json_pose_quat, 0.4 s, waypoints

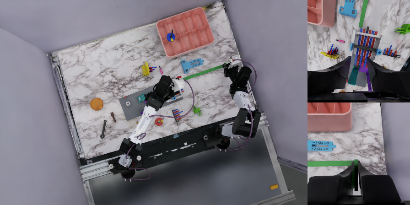R 394 -448 68, 87 2 -48, 3 -100 2, 8. L 349 -63 156, 24 -54 -81, -96 -27 -10, 49. Camera 228 49 1462, 5 -1 -100, -29 -96 0
{"right": {"position": [0.394, -0.448, 0.068], "rotation": [0.001, 0.861, 0.020, 0.508], "gripper": 0.008}, "left": {"position": [0.349, -0.063, 0.156], "rotation": [0.147, 0.749, -0.586, 0.272], "gripper": 0.049}}

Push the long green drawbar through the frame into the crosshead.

{"right": {"position": [0.390, -0.435, 0.055], "rotation": [-0.023, 0.863, 0.034, 0.504], "gripper": 0.000}, "left": {"rotation": [0.146, 0.750, -0.585, 0.272], "gripper": 0.050}}
